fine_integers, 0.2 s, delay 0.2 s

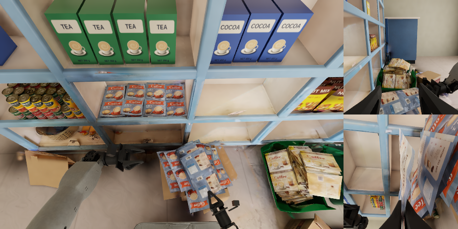R 300 -149 -86, 92 38 -2, 2 -8 -100, 3. L 407 171 151, -1 -98 18, -100 1 -1, 45. Base. Camera 159 58 833, 56 -2 -83, -1 -100 2
30024,-14909,-8582,-14315,8723,-9702,350,40690,17061,15121,10669,-10828,12900,4480,0,0,0

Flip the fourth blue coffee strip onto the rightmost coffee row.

30386,-13107,-4119,-14710,5236,-10415,0,40678,17068,15107,10670,-10831,12901,4634,0,0,-1
